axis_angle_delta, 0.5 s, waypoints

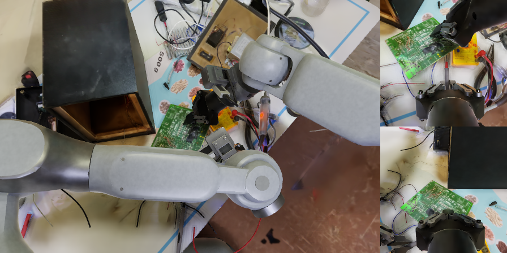R 506 12 42, -9 54 -83, 99 17 0, 0. L 427 -81 17, 38 4 -93, 50 -85 17, 11. Camera 252 8 754, 33 -1 -94, -4 -100 0

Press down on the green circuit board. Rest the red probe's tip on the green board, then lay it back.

right position: 0.0 -0.1 -0.3; rotation: -0.71 0.64 -0.28 0.4
left position: -4.8 1.3 5.5; rotation: -0.15 -0.19 -0.97 9.4; gripper: 0.0
